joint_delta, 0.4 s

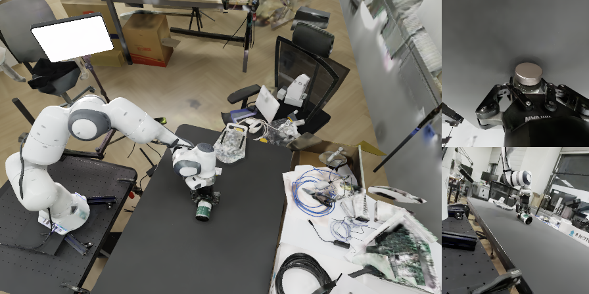R joints 56 46 -33 -107 8 139 109, 572 191 23, 2 -34 -94, 100 7 0, 64. Camera 770 -262 1188, -14 56 -81, 97 24 -1

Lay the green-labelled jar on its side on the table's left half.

R495502499503498488510475
